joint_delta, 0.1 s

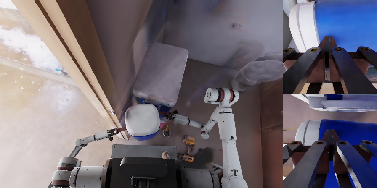R joints 11 88 -85 -117 -73 91 -109, 397 -109 733, 29 96 2, 3 1 -100, 0. L joints 100 59 -69 -117 65 -42 2, 282 135 728, 29 -95 8, 10 -5 -99, 0. Camera 41 -2 1716, 46 3 -89, 2 -100 -2

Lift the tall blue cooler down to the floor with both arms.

R489503504505497501494500 L495492504499507506489500
